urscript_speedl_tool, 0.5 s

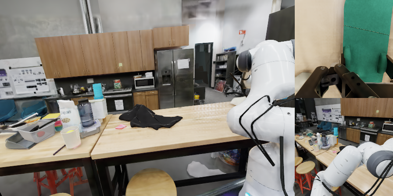R 835 436 859, -2 100 -1, -99 -2 -11, 63. Camera 451, -2 25 97, 100 9 0

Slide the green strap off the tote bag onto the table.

speedl(in_tool([-0.013, 0.143, -0.001, 0.00, 0.00, 0.00]), a=5)
rq_move(189)
